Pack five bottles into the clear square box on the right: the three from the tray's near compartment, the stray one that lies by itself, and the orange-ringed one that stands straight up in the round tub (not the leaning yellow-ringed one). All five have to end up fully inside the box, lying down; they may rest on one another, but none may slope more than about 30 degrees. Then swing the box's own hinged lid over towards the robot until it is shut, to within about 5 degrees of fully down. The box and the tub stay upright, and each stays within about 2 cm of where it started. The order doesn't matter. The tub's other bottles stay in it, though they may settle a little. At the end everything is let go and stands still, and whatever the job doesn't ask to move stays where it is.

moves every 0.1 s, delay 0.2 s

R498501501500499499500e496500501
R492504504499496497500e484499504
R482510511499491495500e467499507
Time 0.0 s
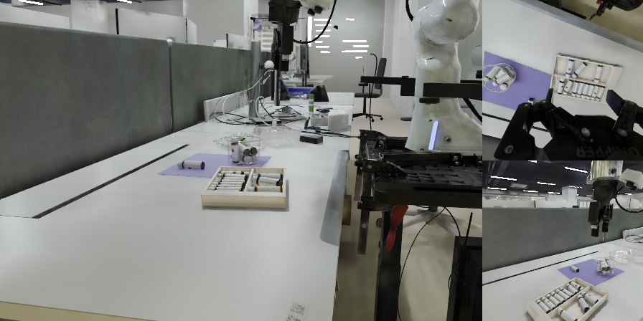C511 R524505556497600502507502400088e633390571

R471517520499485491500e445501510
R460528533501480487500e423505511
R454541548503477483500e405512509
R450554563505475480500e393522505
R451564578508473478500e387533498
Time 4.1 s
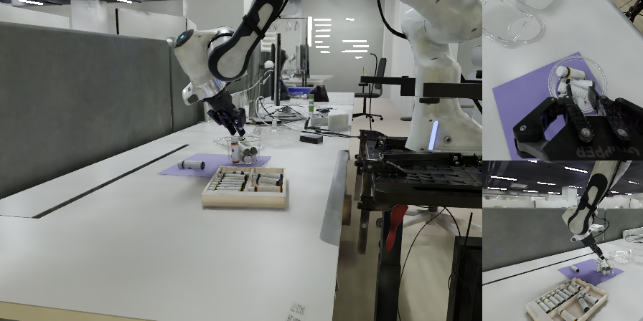C511 R498552624541579546575499434033e562426564

R494511494497504505500
R494510493497504505500
R495509493497504505500
R496508495497503504500
R498505497498502503500
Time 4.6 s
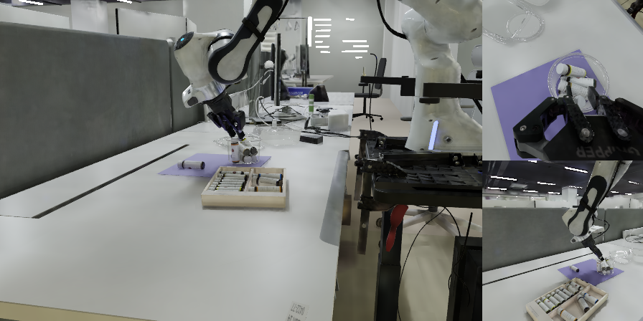C511 R497554623540580544574500433033e561427565

R500503498
hold
R502500499
R502499499
R502499499
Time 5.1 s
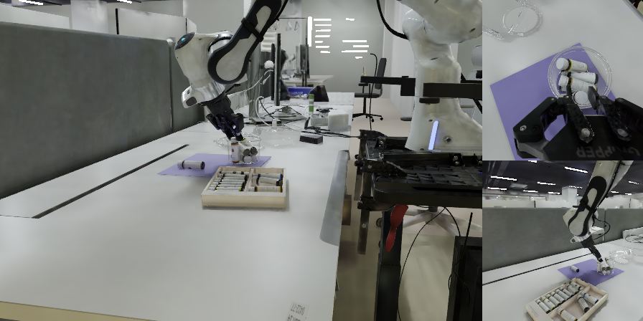C511 R496555623539582542573501431033e561427566

R502499500
R502499500
R502499500
R502499500
R502499500
hold
R501498499
R500498499
R500498499
R500498500
R501498500
R501498501
R501498501
R501498501
hold
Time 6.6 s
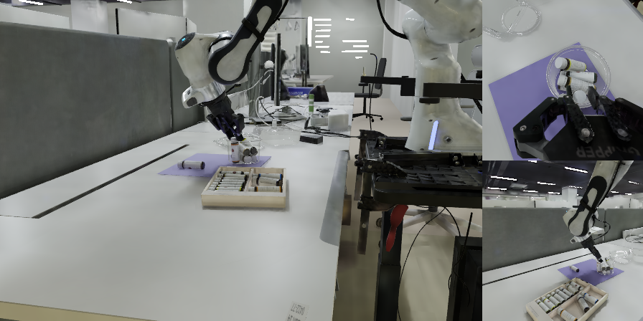C511 R497555622539582542573501431033e561427565

hold
hold
hold
R499500501500500499466
R499500501500500499466
R499500501500500499470
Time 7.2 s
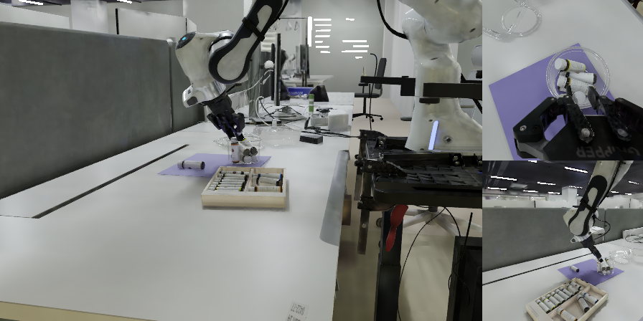C511 R497555622539582542573501431032e561427565

R499499501500500499478
R499493501500500499479
R499488501500500499479
R499478501
R500469500
R501460500
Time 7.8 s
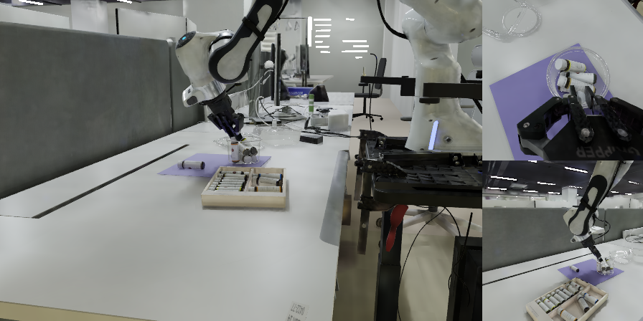C511 R496554623538582542573501431021e562425566

R502455499
R503453499
R504453500
R507450504501500499490
R509448507501501499490
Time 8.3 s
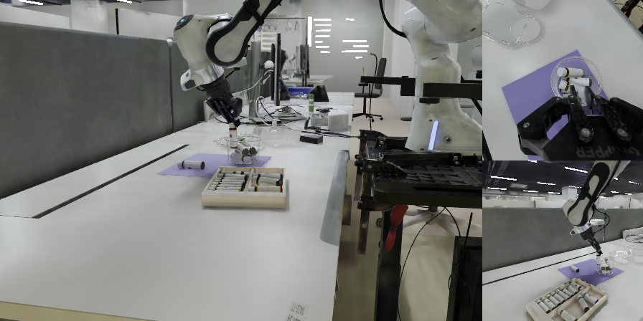C511 R495540622538583541572501431021e566420566

R514453516504507503490
R519460523506512507490
R524470530508518511490
R527479533509521513490
R525487534509521515490
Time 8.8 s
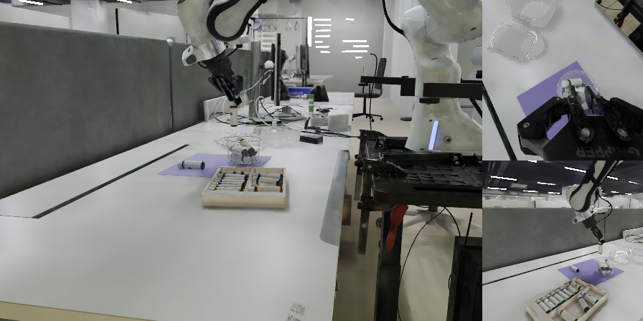C511 R497526627538583541566506425021e572413568

R523493535510521516490
R522496534510521516490
R522498534510521516490
R521498534510521516490
R520497534510521517490
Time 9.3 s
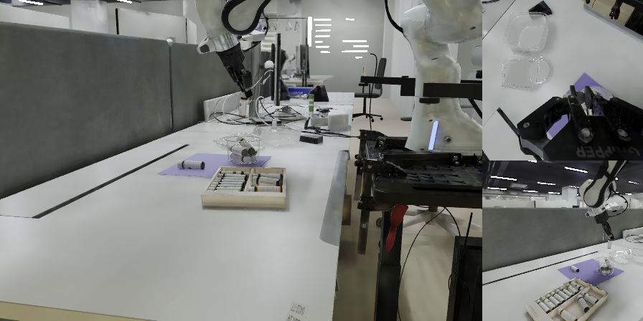C511 R507522643534585539538526411021e579407572

R520496535510521517490
R519496535510521517490
R519496534510521517490
R518496534510521517490
R518496534510521517490
